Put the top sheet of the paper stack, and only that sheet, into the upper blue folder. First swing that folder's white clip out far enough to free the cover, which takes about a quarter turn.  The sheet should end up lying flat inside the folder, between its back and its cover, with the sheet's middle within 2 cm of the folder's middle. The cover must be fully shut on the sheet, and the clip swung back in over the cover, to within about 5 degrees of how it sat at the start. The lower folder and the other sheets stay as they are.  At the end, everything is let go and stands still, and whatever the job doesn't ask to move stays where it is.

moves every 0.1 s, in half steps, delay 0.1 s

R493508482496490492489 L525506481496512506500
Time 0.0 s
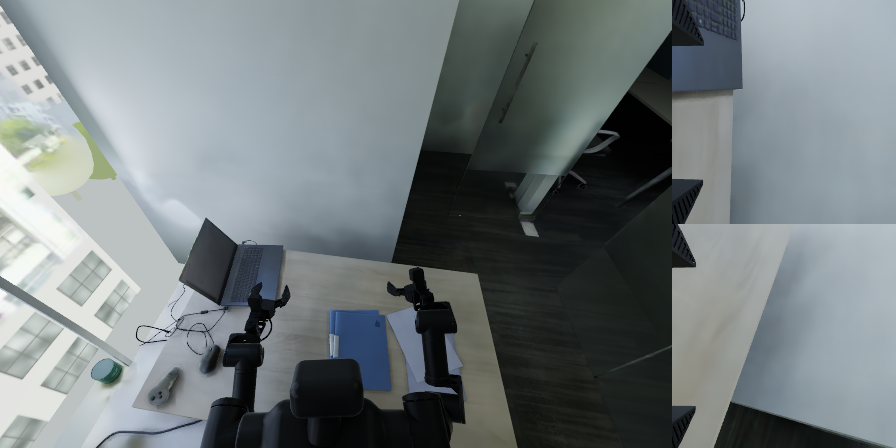C547 R575779423473558577594501533108e590763296 L437777416511525596599499489108e431776269

R486518463495480484489 L548514465493522514500
R488520463495482486490 L546512466493520512500e443488481
R488522461495482486484 L548514465491520512500e437486485
R484520457493478482488 L552516459491524516500
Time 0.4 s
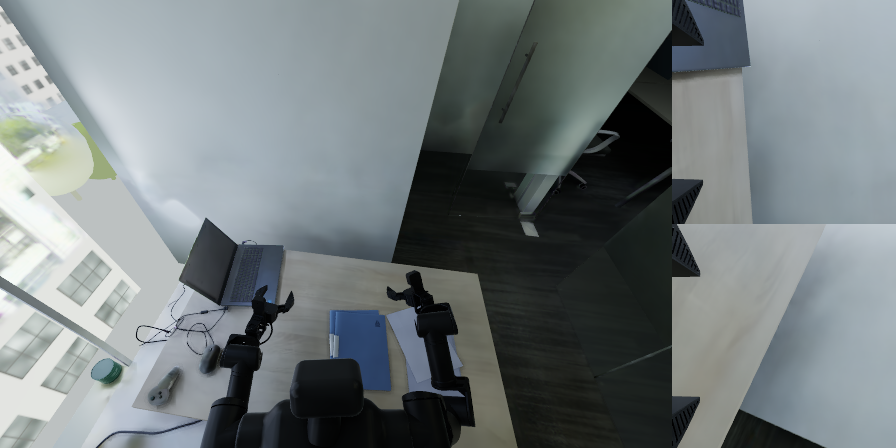C547 R573781418470563572590494543096e595761293 L445780410520530593597505477108e424775266

R486520463493482484492 L552514463493522512500
R488520463495482484486 L550514463493522512500
R486524457493480482488 L554516457491526516500
R488520463495482486491 L546512464493520514500
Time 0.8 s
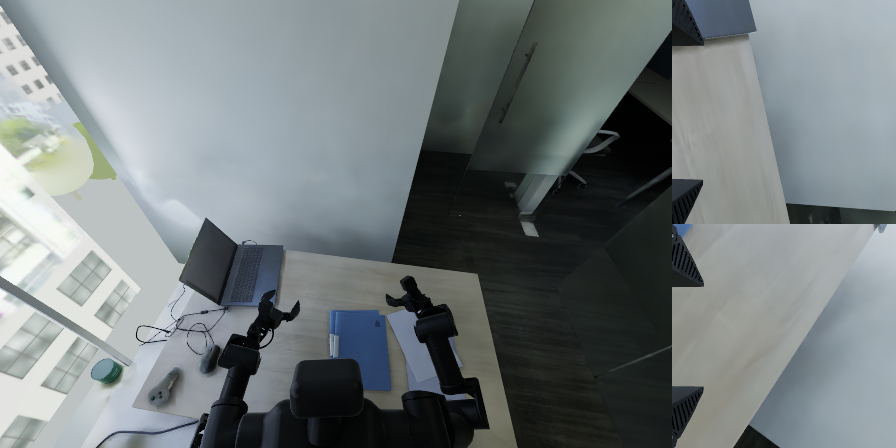C547 R570785410468569565582486555082e603757290 L455783402532538587591512461108e416772265

R486520463495482486485 L548510467495520512500
R486522457493478482488 L556512459493526514500
R486518463495482484491 L546510466493522512500
R488518463495482484486 L548508467493520512500
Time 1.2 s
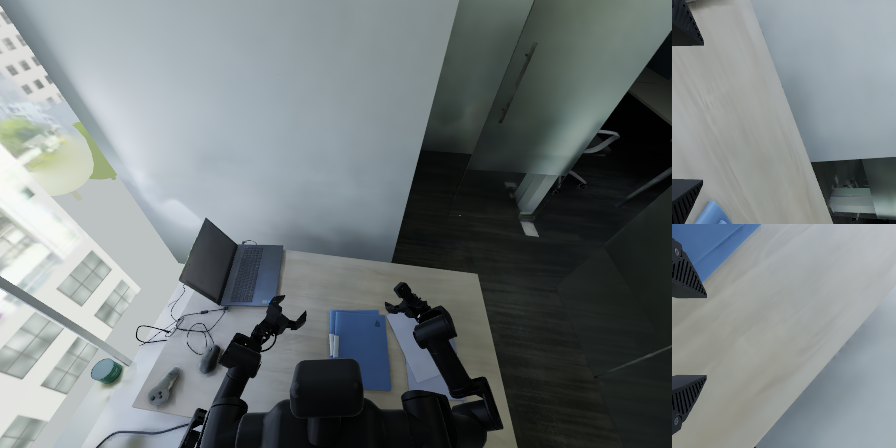C547 R567788403468575558572480566066e609752287 L465786395541546579583518447108e409770266

R484522455493478484488 L554512459491524516500
R488518463495482486491 L550508465493522512500
R488520463495482484486 L548508467495522512500
R484522457493478482488 L554514461493524514500
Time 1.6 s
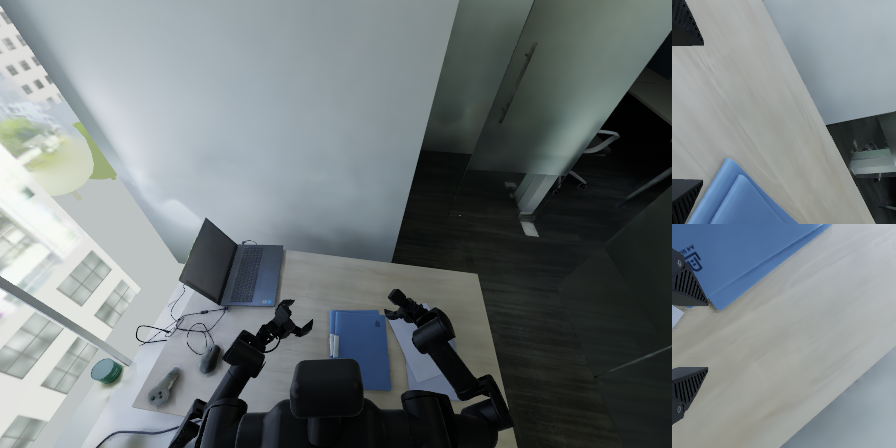C547 R565792395470580551561475575053e615747286 L474788387548554570572522434108e405767270

R488518461493480486491 L548508467493522512500
R488518463495480486486 L548508467493522512500
R486520459495478482488 L552512461493524516500
R486518461495482486491 L548510465495522512500
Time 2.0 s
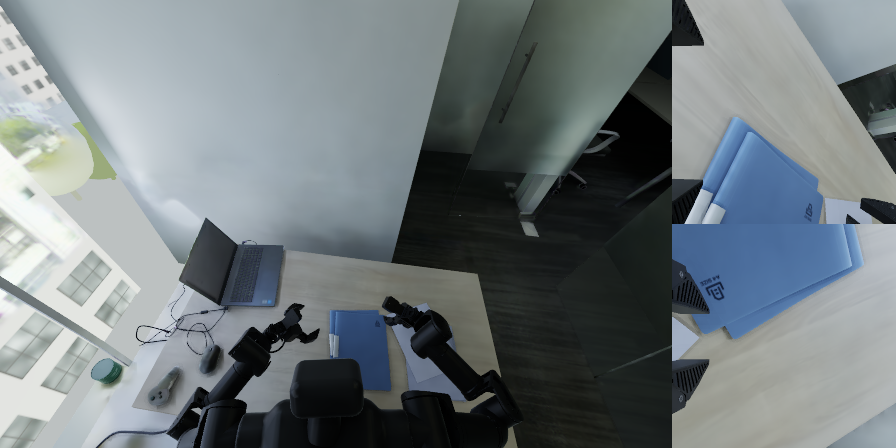C547 R562795388472586543546472584038e619741287 L484791380552562558558524422108e402764277

R488516463495482486486 L548508465495522512500
R486520459493478482488 L550514461493524516500
R486516465495482486491 L548508467493522512500
R488516465495482486486 L546508466493522512500
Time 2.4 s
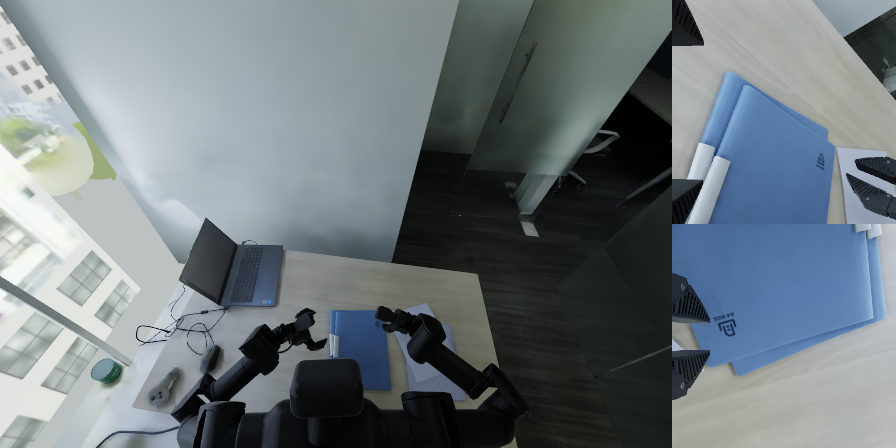C547 R559799380476590536531472591024e622736289 L493794372555570546543524413108e401762286

R488520457493478482488 L552512461493524514500
R488516463495482486491 L546510466495520512500
R488516465495482486486 L546512466493520512500
R490516463495482484488 L546512464493522514500
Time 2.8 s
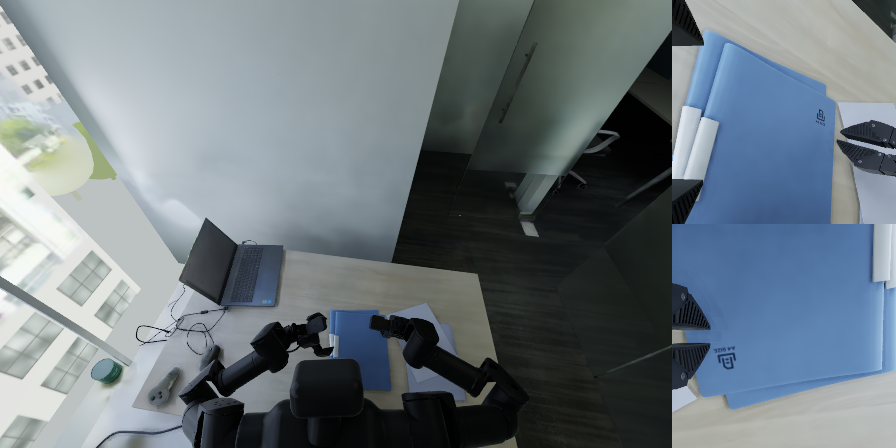C547 R557802373482594530516473595009e623732292 L503796365555576534527523406108e404759295

R488516463495482486494 L546510466493522512500
R491508479496490492500 L523506483498512508500
R498504494 L517506489498508506500
L521506485498510506500
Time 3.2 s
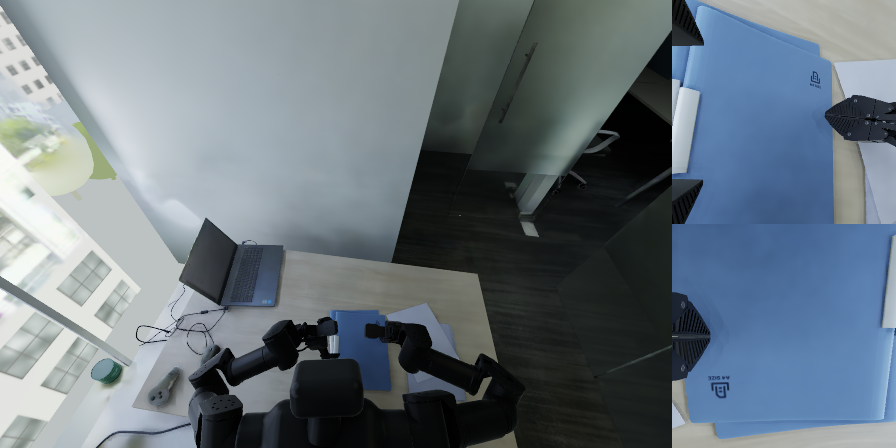C547 R555805367487596526505474597000e623731295 L510798359553581525515521403108e408757304

L523506483498510506500
L517506487498508506500
L515504489498508504500
L513502491498506504500
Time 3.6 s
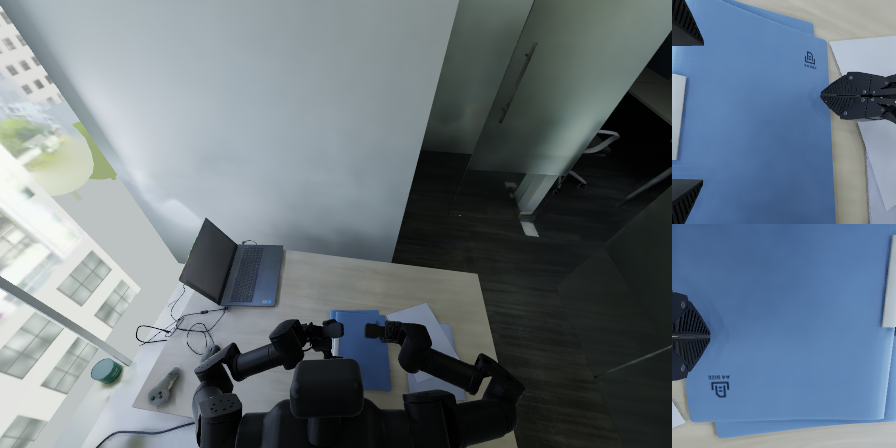C547 R555805367487596526505474597000e623731295 L513799356551584520508519402108e411755308

L513502491498506504500
L513504491498506504500
L510504493498506504500
L506502494
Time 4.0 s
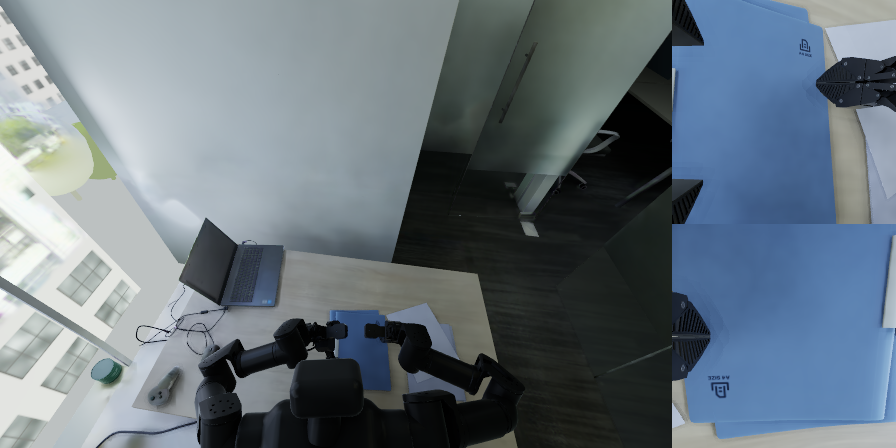C547 R555805367487596526505474597000e623731295 L516800354550585517503518402108e413754311

hold
hold
hold
R498504502 L500506500500500500479
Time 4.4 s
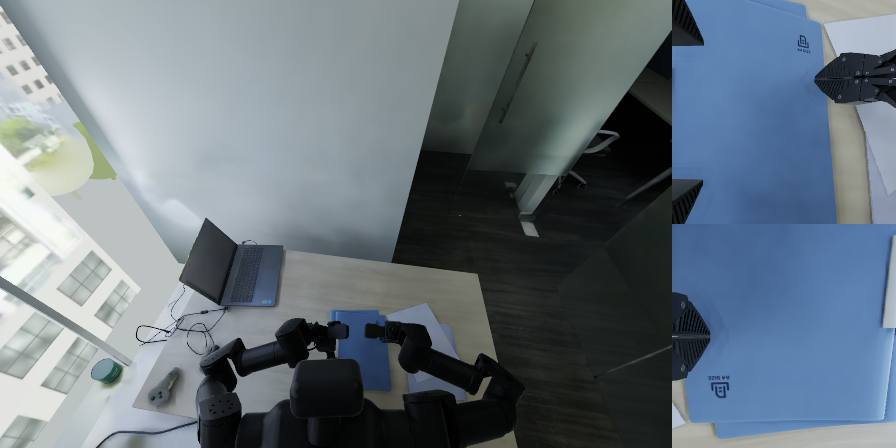C547 R555805367487596526505475597000e623731295 L516800354549585516502518402108e413754312

R496510504 L498512500500500500479
R496508504 L498512500500500500482
R496508504 L496514500500500500471
R494510508 L496514502500500500478
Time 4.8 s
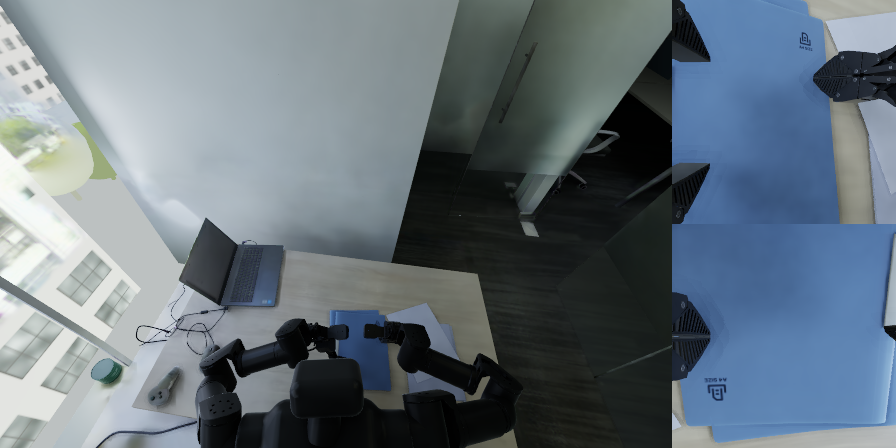C547 R555807368487596526505475597000e622732296 L516801354550585516502517402085e413754311

R496508506 L496512502500498500483
R496508504 L496512502500498500473
R496510506 L496514502500500500477
R496508504 L496512504500500500483
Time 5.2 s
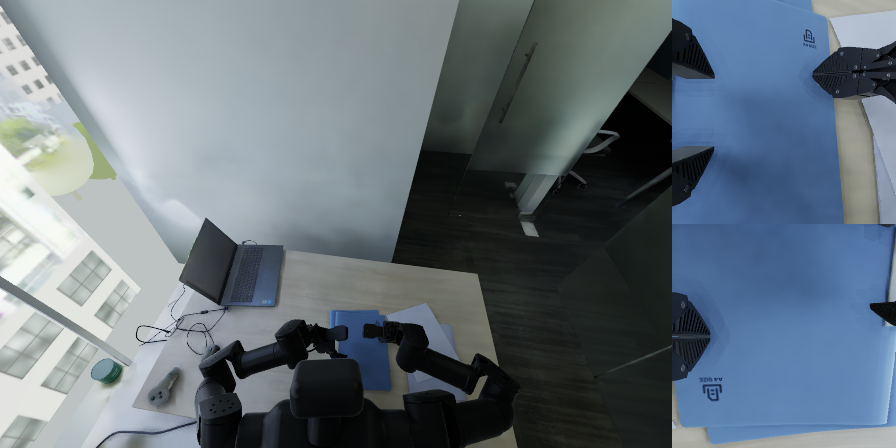C547 R554809368487596526505475597000e621733296 L516803354550585516502517401056e412755310

R498504502 L498506502500500500494
R500504498
R500506496
R500506494
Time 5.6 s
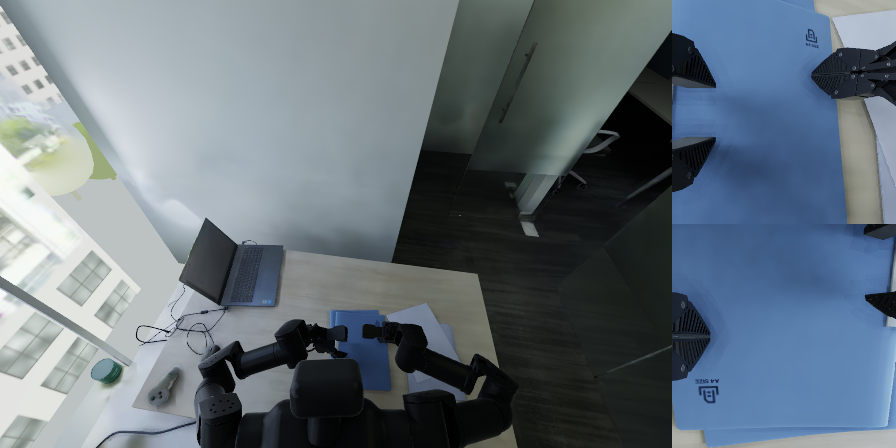C547 R553810369487596526505474597000e621734296 L516804354550585516502517401045e412755310

R500500500 L500500500
hold
hold
hold
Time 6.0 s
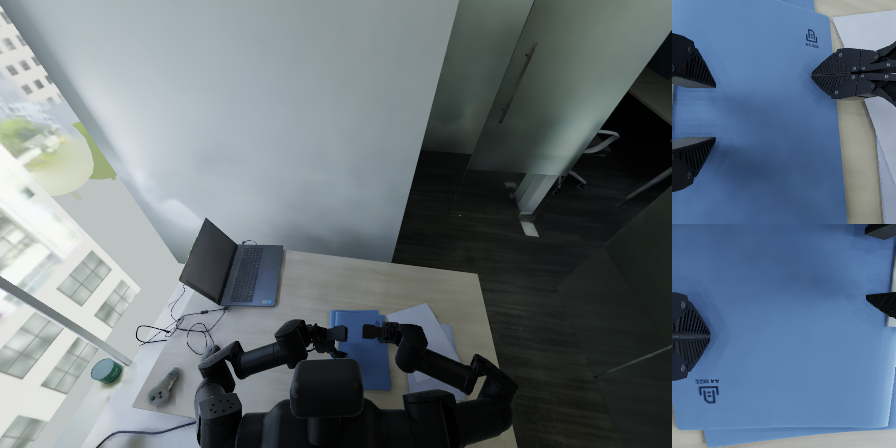C547 R553810369487596526505474596000e621734296 L515804354550585516502517401045e412755309

L500502498
L498504498
L498504496
L498504498
L498504496
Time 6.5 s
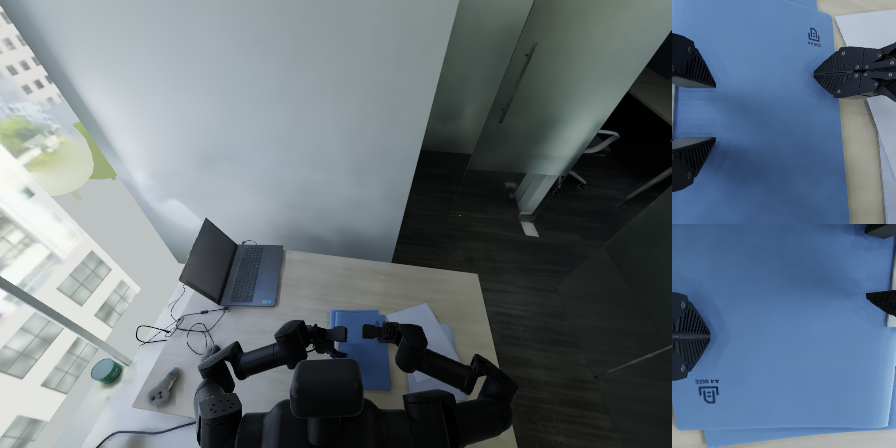C547 R553810369487596526505474597000e621734296 L515805354550585516502517401045e412755309

L496506496
L498506496
L498504498
L498504498
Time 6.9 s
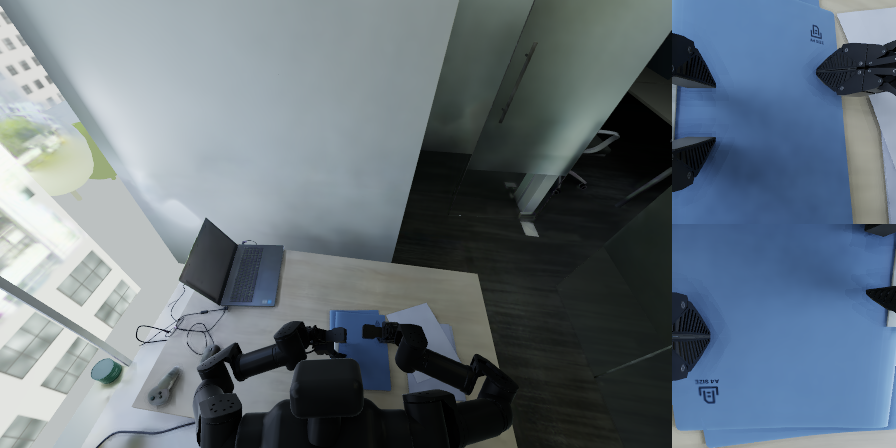C547 R553810369487596526505474597000e621734296 L515806353550585516502517401045e411755308

L496506496
L500500500
hold
hold
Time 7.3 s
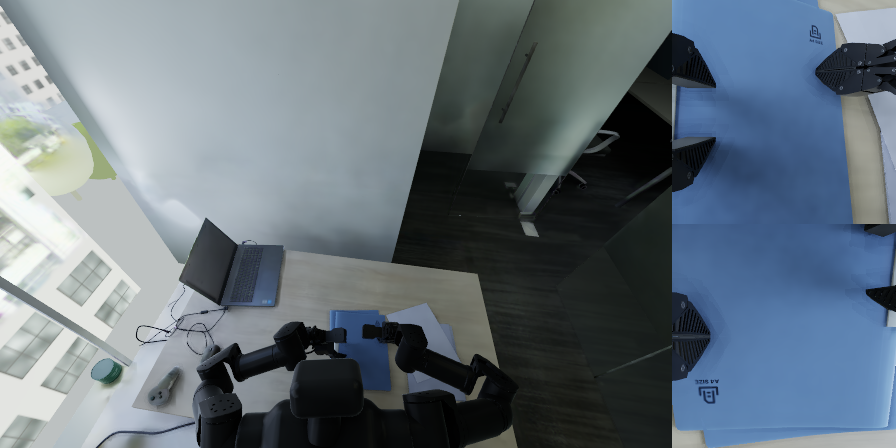C547 R553810369487596526505474597000e621734296 L515806353550585516502518402045e411755308

hold
hold
R500504498 L492500502
R500506494 L486498505
R500506494 L478498503
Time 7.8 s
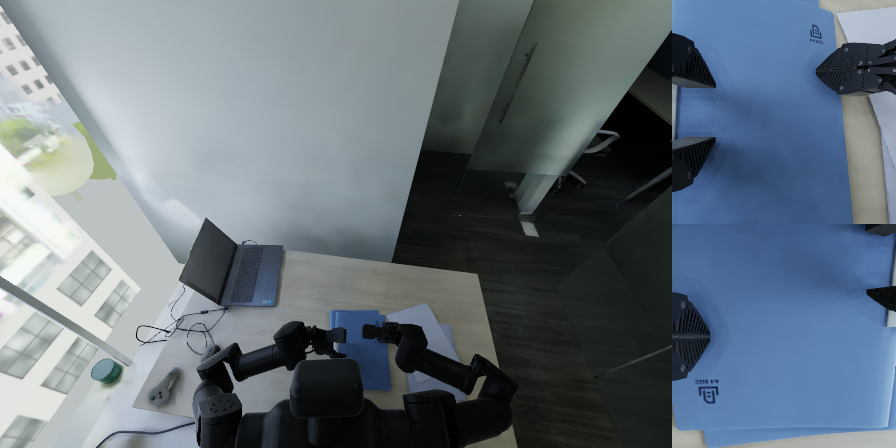C547 R553810369487596526505474596000e621734296 L514806353550585516502517401045e410755308

R500504494 L476498501
R500504496 L472498496
R500504496 L468498496
R500504494 L464500500500502498500
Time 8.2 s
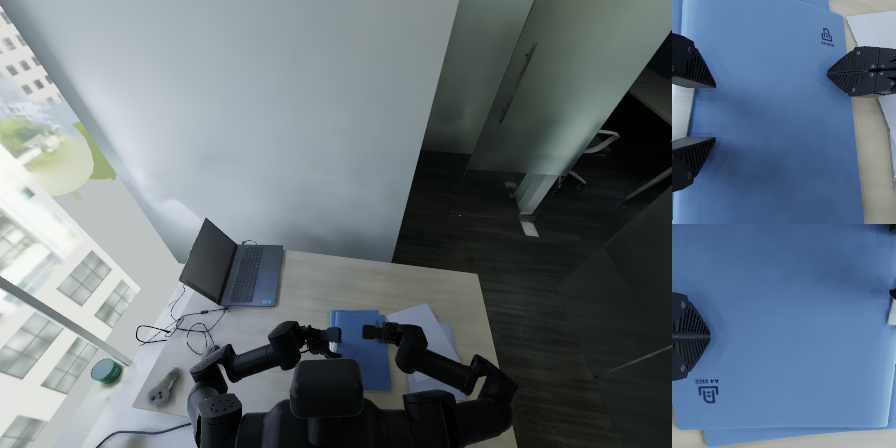C547 R553810369487595527505474596000e621734296 L509806354550585516502517402045e406754306

R500504494 L462502504500504498500
R500504496 L461500512500506494500
R500506496 L461500516501508488500
R500506494 L461506524495506486500
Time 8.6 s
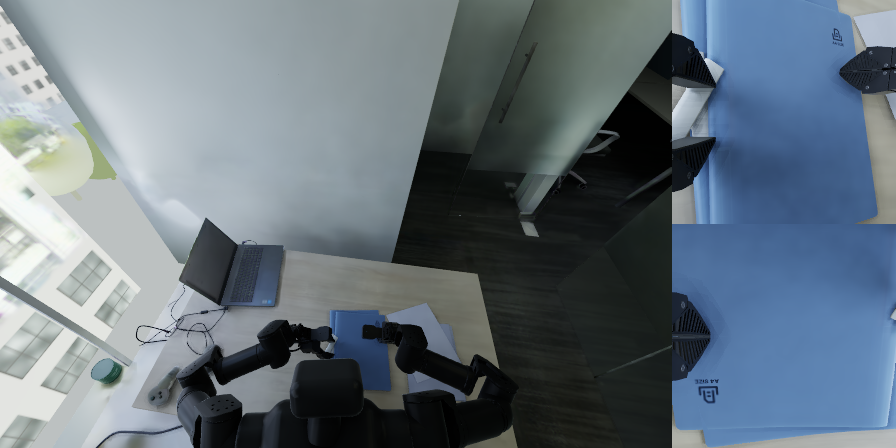C547 R553810369487595527505474596000e621734296 L502806354553583513498517402045e399751302

R500504494 L462510528489506485500
R500504496 L468510536485506487500
R500504496 L470512540483504489500
R500504494 L480508545485504489500
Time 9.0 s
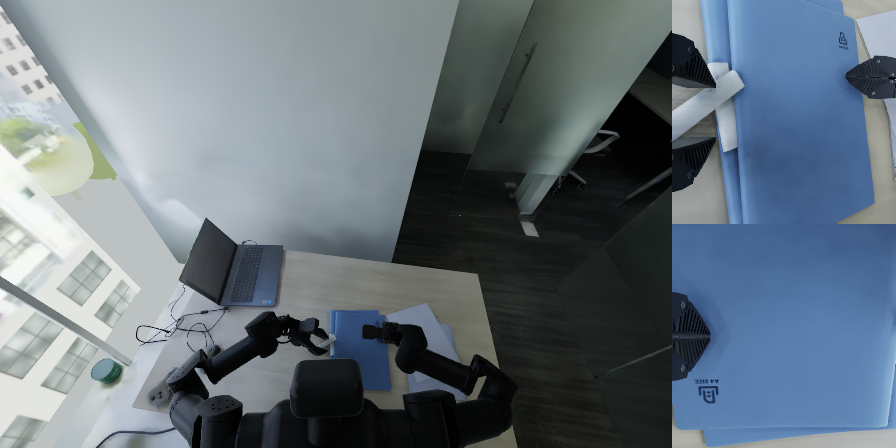C547 R553810369487595527505474596000e621734296 L495808359562578502493508401045e395749300

R500506494 L484508545485504489500
R500500500 L482502537492500494481
R500494506 L478496529500498498481
R520492503500500494500 L487492513500500498460
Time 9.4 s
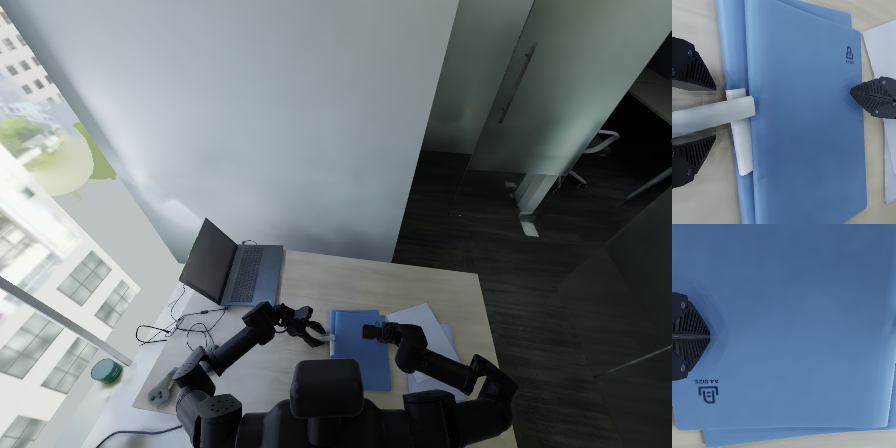C547 R553810369487596526505474597000e621734296 L492810365566575494491500400036e398749304

R540492500503500490500 L494494508500500500468
R550494497501500488500 L500496502502500500480
R544496496501500488500 L502496502502500500481
R536494498501500490500 L500498502502500500481
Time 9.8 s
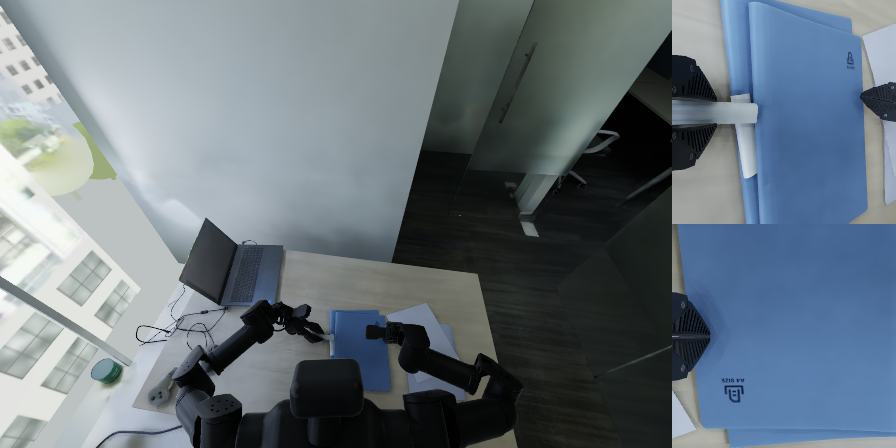C547 R560809368493596526503475597000e623731296 L491809366567574494491500400020e398749304

R528496498500500492500
R524496501502500492500
R516500503
R512504507502500496500
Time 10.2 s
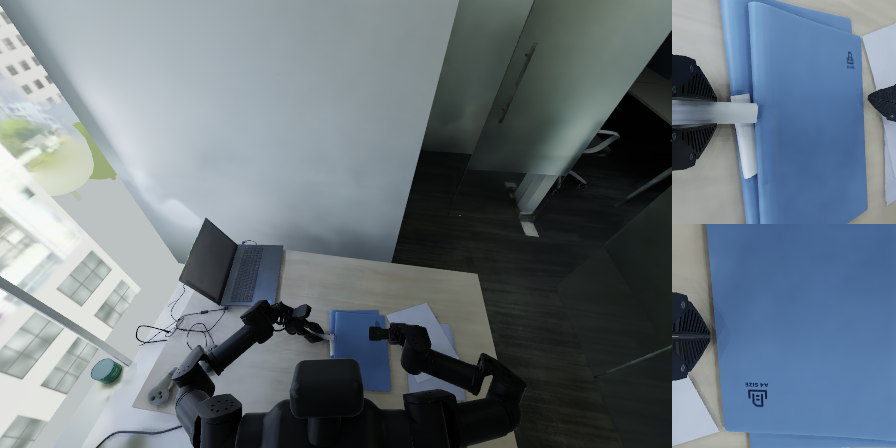C547 R565809367498597525502475597000e624729295 L491809367566575494491500400020e398749304

R512506509
R506510506
R500512502
R498508500
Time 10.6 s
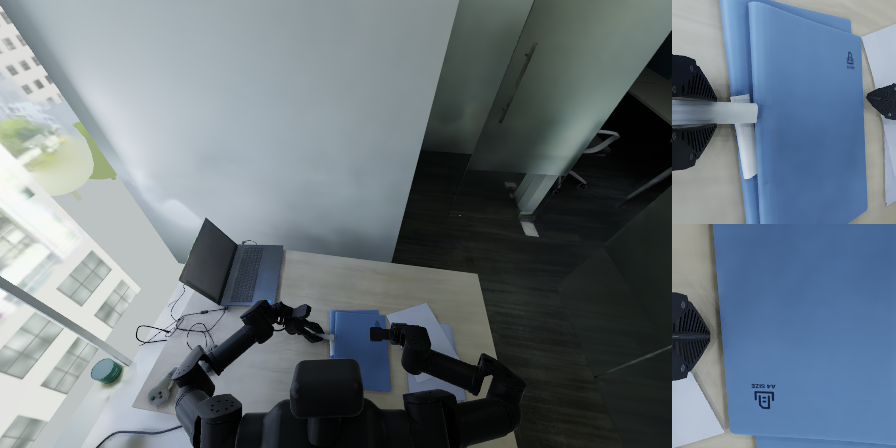C547 R567811368500597526501474597000e624729295 L491809367566575494491500400020e398749304

hold
hold
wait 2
R496500502
R492500500
